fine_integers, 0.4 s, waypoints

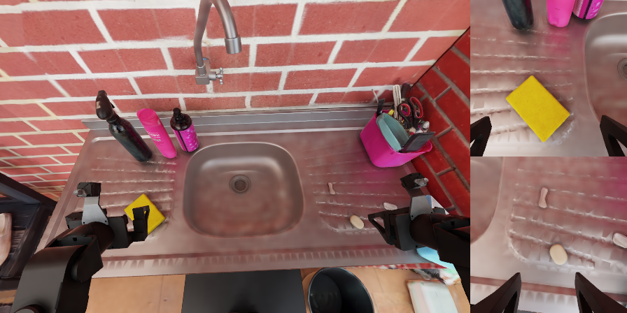R 330 -313 140, 46 8 -89, 17 -99 -1, 49. L 335 294 152, 67 4 -74, 7 -100 1, 99. Base. Camera 222 27 598, 51 2 -86, 1 -100 -1
32988,-31252,14015,-29950,-2581,-7367,4906,33471,29386,15242,-29106,-1106,-11223,9916,0,0,0

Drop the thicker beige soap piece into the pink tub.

33886,-31839,7528,-30098,-7618,-2638,4882,33476,29375,15231,-29107,-1105,-11233,9915,-1,10,-8
